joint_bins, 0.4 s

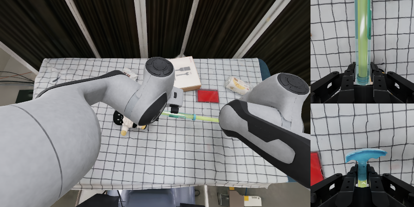R joints -5 7 -2 -139 0 144 41, 482 -313 111, -3 0 -100, -100 5 3, 15. L joints -13 17 -14 -124 5 140 19, 497 -1 112, -3 -1 -100, -100 6 3, 25. Camera 298 -3 724, 36 2 -93, 9 -100 1

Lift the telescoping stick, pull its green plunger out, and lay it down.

121 114 120 111 124 131 108 1 130 98 127 87 116 141 129 0
